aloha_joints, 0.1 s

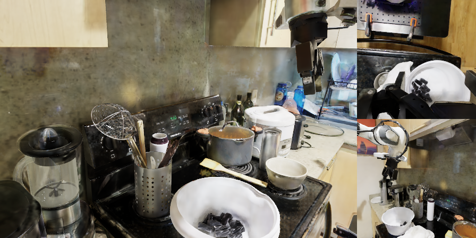R joints 6 -29 2 -124 9 81 3, 319 82 454, -28 7 -96, -7 99 9, 79. Camera 196 681 558, 63 -71 -31, -74 -67 3
[0.098, -0.503, 0.034, -2.160, 0.155, 1.406, 0.045, 1.00]

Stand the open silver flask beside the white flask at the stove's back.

[0.090, -0.497, 0.019, -2.166, 0.138, 1.421, 0.022, 0.54]
